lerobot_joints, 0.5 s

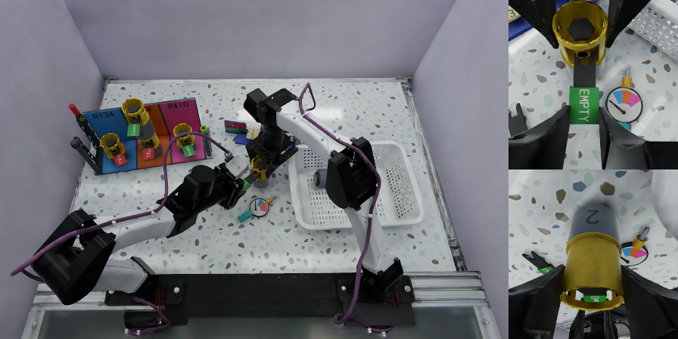R joints 36 132 121 -79 1 82, 336 -11 89, 0 1 -100, -72 -69 -1, 56. L joints -41 76 27 23 5 3, 268 56 94, 62 -65 -44, -73 -69 0, 31. Camera -165 19 967, 49 -1 -87, -1 -100 0
{"right_j1.pos": 36.1, "right_j2.pos": 131.7, "right_j3.pos": 121.3, "right_j4.pos": -79.0, "right_j5.pos": 1.1, "right_j6.pos": 82.3, "right_grip.pos": 66, "left_j1.pos": -40.7, "left_j2.pos": 75.9, "left_j3.pos": 27.0, "left_j4.pos": 22.7, "left_j5.pos": 4.8, "left_j6.pos": 3.0, "left_grip.pos": 37}

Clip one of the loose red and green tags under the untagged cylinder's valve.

{"right_j1.pos": 36.1, "right_j2.pos": 131.7, "right_j3.pos": 121.3, "right_j4.pos": -79.0, "right_j5.pos": 1.1, "right_j6.pos": 82.3, "right_grip.pos": 49, "left_j1.pos": -41.0, "left_j2.pos": 78.9, "left_j3.pos": 29.0, "left_j4.pos": 22.1, "left_j5.pos": 4.4, "left_j6.pos": 3.0, "left_grip.pos": 18}
